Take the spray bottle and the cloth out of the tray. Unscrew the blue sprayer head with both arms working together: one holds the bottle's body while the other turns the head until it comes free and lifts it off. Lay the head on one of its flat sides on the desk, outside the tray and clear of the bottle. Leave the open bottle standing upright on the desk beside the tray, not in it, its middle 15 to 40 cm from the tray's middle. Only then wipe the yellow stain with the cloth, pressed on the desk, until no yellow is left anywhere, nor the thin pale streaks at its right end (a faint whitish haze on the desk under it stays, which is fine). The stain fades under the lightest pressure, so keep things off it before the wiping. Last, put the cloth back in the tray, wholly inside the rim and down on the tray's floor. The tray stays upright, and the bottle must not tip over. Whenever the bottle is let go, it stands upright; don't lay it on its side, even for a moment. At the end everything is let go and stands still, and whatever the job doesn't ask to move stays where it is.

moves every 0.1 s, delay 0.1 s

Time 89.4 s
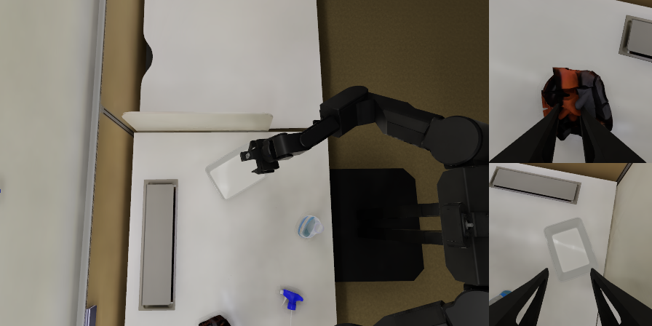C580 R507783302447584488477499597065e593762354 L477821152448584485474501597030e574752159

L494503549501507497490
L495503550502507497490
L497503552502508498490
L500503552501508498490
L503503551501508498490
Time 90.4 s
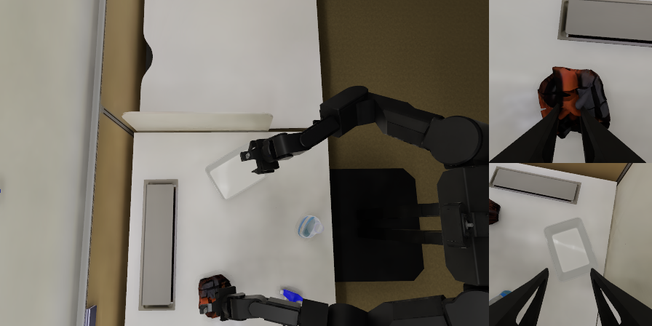C580 R507783302447584488477499597065e593762354 L477821189451587495493501600030e572757171

L508503536502505500490e506513513
L509504534501503500490
L510504538
L509504534502502499490
L510504539503503499490
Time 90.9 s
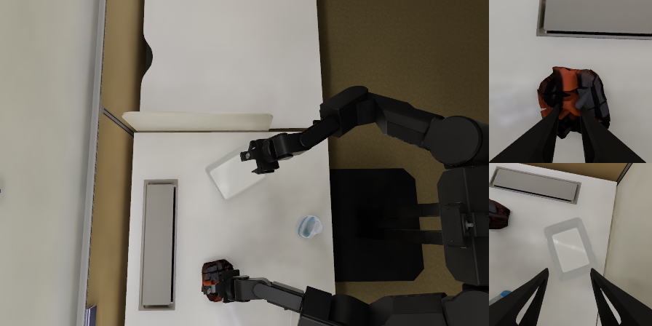C580 R507783302447584488477499597065e593762354 L480821203451587497496501600030e573761177

L511503537
L510504531
L511504538
L512503539500500500490
L510503533
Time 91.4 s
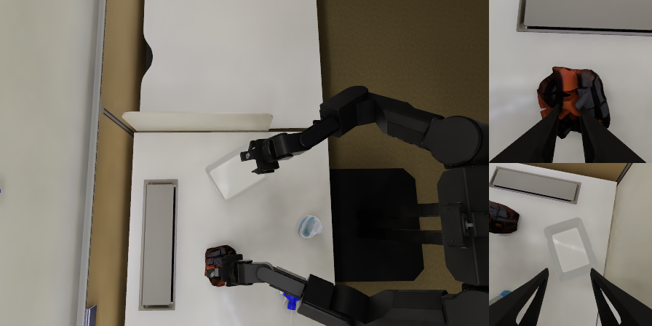C580 R507783302447584488477499597065e593762354 L482821213451587495494502600030e573763183

L512504540502502499490
L512502539
L510503531
L510503533
L510503529
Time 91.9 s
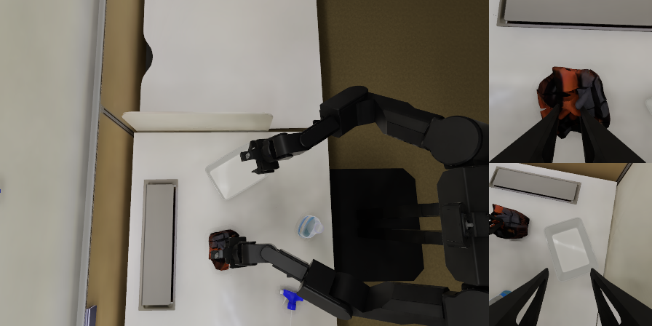C580 R507783302447584488477499597065e593762354 L485821227451587497495501600030e573765191

L510502530
L509503528
L507503521501500500490
L506503515
L506503514
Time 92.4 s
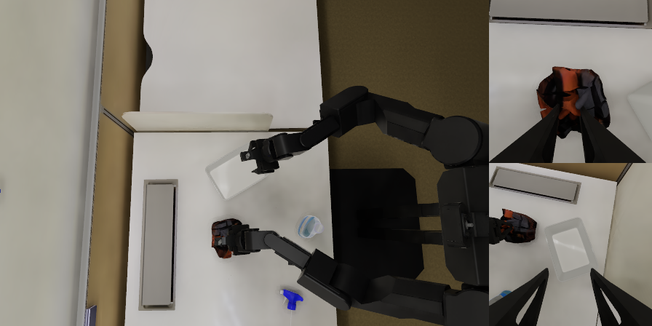C580 R507783302447584488477499597065e593762354 L487821237451587498495500600030e573766197

L505503511
L505503511
L505503510
L505503511
L505503512500499499490
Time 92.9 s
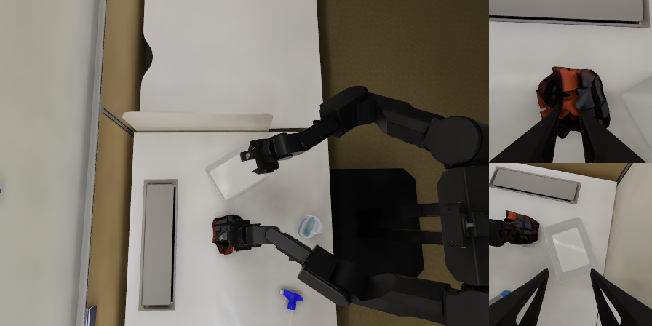C580 R507783302447584488477499597065e593762354 L488821241451587498495500600030e573766200

L505503509
L504502507e497497502
L503502503e497497499
hold
hold
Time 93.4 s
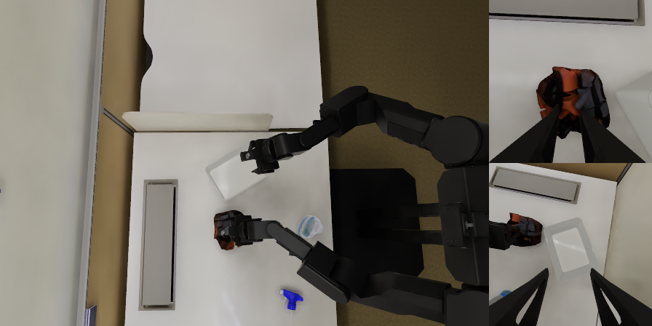C580 R507783302447584488477499597065e593762354 L489821244451587497495500600030e572765202

hold
L500501499500500500537
L500500498500500500537
L500500499500500500532
L499500498500500500512
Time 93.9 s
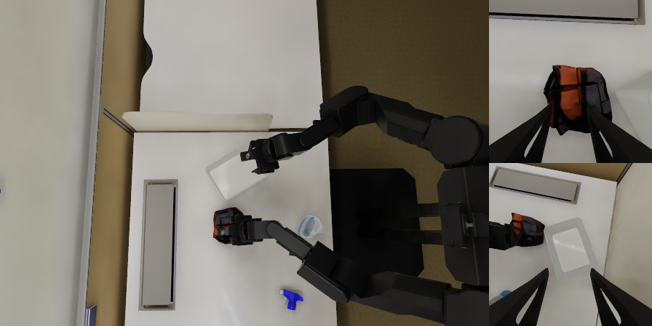C580 R507783302447584488477499597065e593762354 L490821244451587497495500600063e572765202

hold
hold
hold
hold
hold
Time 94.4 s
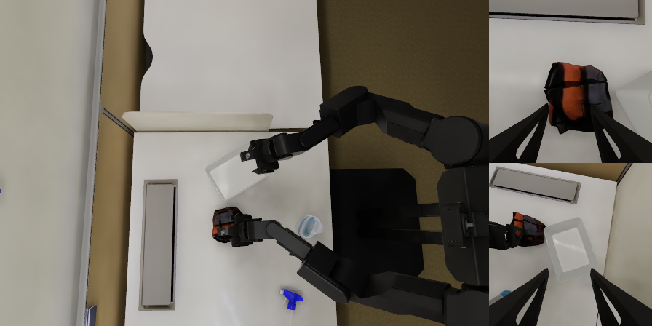C580 R507783302447584488477499597065e593762354 L490821244451587497495500600064e572765201

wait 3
L500495500
L500490500
L499482500
L498476502
Re496491506 L498467499500502504500
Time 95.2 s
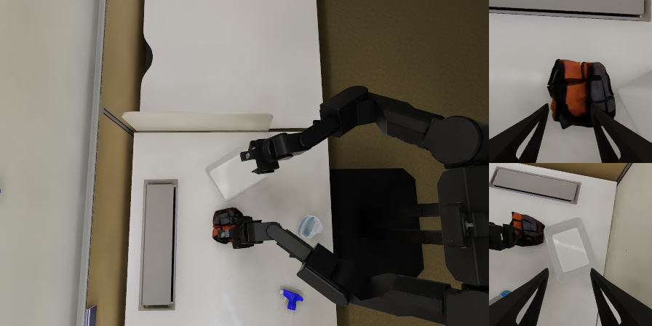C580 R507784302447584488478500597065e592761354 L491818242455589496494501600064e572765197

Re495489508 L501462496501503505500
R500498500 L502459490501504506500
R496493496500501501500 L504460487501505507500
R498496493 L505470492501504506500
R498499486499500500500 L509475489501504505500
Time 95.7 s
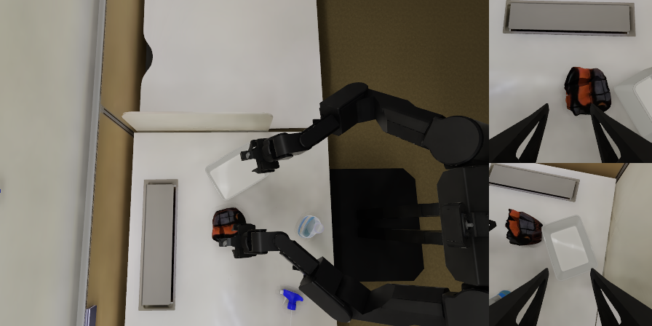C580 R507784303448585490479498598065e591759355 L492803234449586498497500600064e573764186

R498501480499500499500e486494493 L513475487501505505500
R498501475e483493491 L512473480500505506500
R497501473499500498500 L513474479501504507500
R497503471499501498500 L514474480501503509500
R496505466499501498500 L517476479501503508500
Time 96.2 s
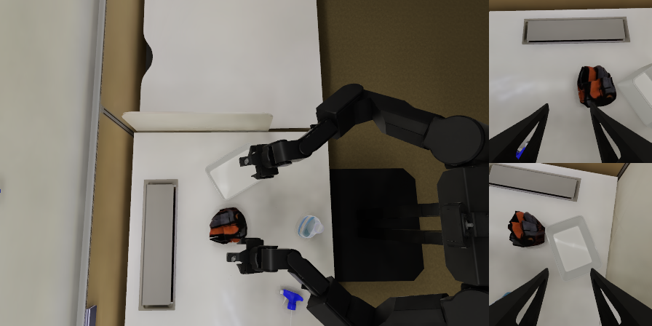C580 R507785294449586492481498598065e586758351 L499793222442582501503501600064e579764170

R498505477 L511483487501502505500
R497505477499501497500e482492488 L509480485502500507506
R496506473500502497500e478490483 L512478482502500509506
R494505464500501497500 L517477473501500510500
R497505471 L511484481501500507500
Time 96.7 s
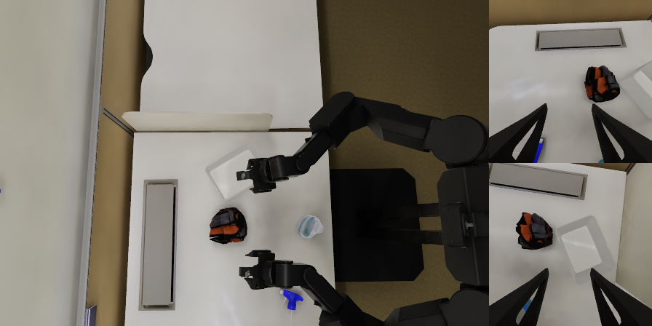C580 R506786284452587493484499599065e579757343 L505787212435576501503501600069e587765160

R498508471500501497500 L511483485501500508506
R496509472501503496500e479491476 L513480481502499511506
R495508464500502496500e476489473 L517481476501498511500
R495507460501501498500 L516484473501497509500
R495512462501502497500 L514481480502499510500
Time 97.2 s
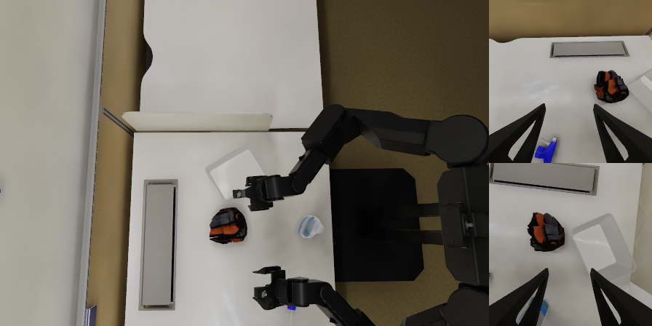C580 R504790269457590495488500599065e571757331 L511780199424565499500502600074e598765149

R498514472500501497500 L511485487502499507500
R496515473500501498500 L510488488501499506505
R495517475501502498500e487494475 L509487490501500507505
R497516479501502498500e487491480 L508491492501500504500
R497511480 L504494498
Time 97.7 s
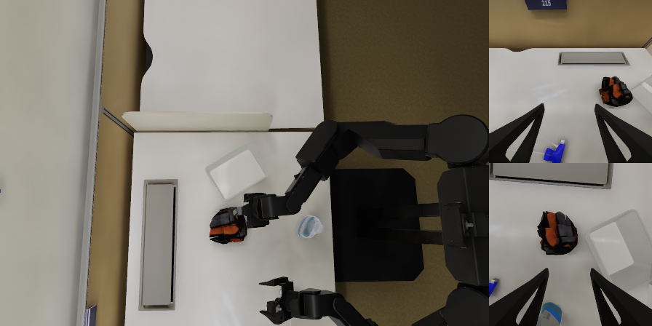C580 R503796258459591496489500599065e567757320 L515777193419559497498502600078e604765144

R496513485 L501494504
R498517484 L501494504
R501516484 L501494504
R502515488 L501494504
R503515491 L500496503
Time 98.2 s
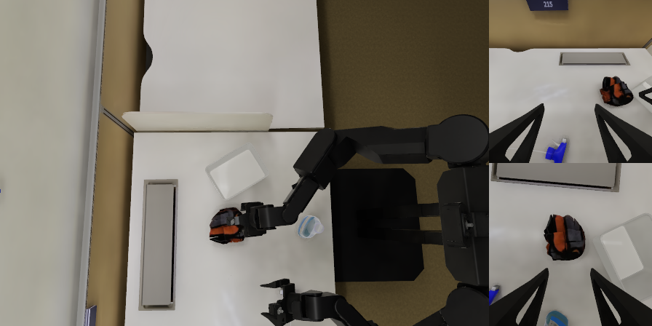C580 R500799253457590496490500599065e566757314 L515776193419558498498501600078e605765143

R504516491 L500498502
R505513492
R505511492e497498493
R503511492e497498492
R501510493
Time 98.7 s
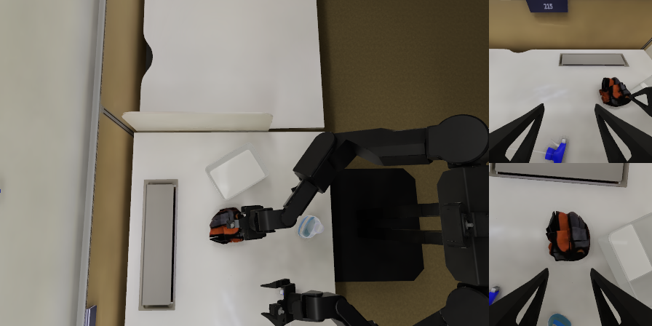C580 R501804250459591496489500599065e566758311 L515775193418558498498501600078e605765143

R500507493
R501504494
R501502496
R501502496
R501503496
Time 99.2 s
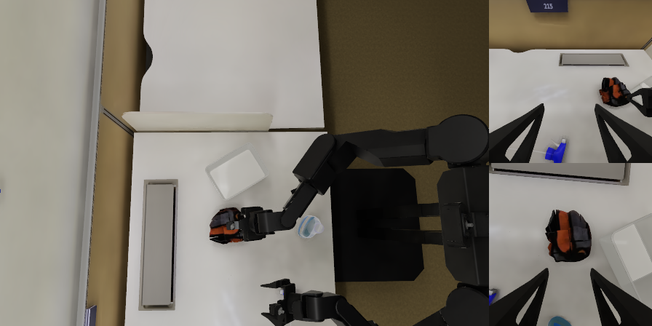C580 R501805250459591496490500599065e565758310 L515775193418558498498501600078e605765143

R502503496
R502502497
R501501498
hold
hold
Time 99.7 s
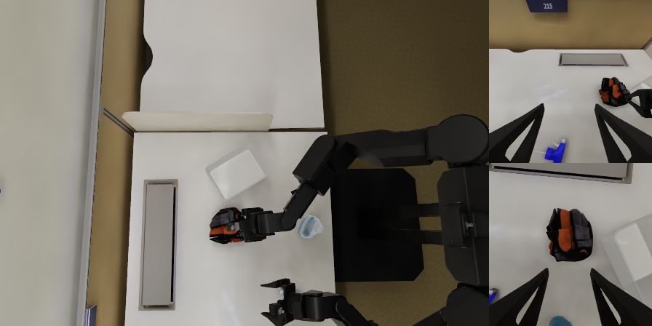C580 R501806249459591496490500599065e565758308 L515775193418558498498501600078e605765143

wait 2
R496503499
R492506498500499501500
R485510497500498502500
R481513498500498503500
R479516500500499503500
R477517501499499503500
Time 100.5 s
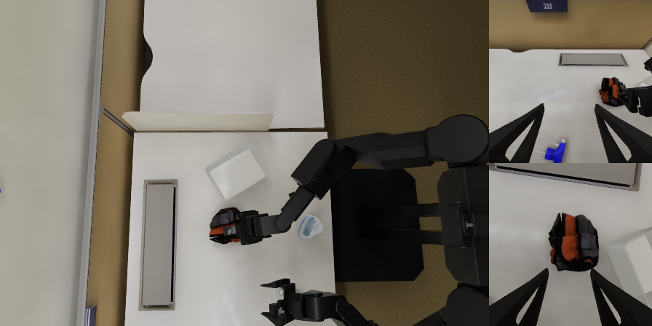C580 R494813245454589493483499599065e565758304 L515775193418558498498501600078e605765143

R481517502500500502500
R485517504500501501500
R490516503
R493516504
R496514504
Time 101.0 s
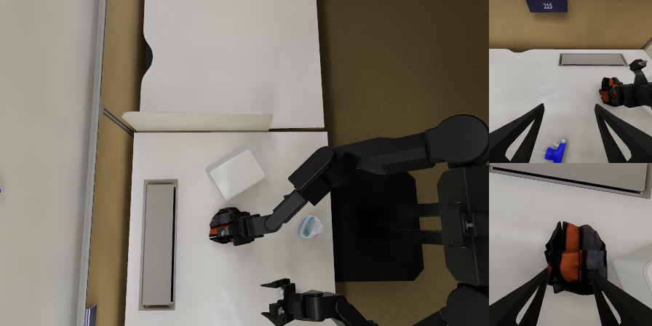C580 R489820245451587492482499598065e565757299 L515775193418558498498501600078e605765143

R499516505
R500516506
R502517507
R504515508501502497460
R506515509501502497460
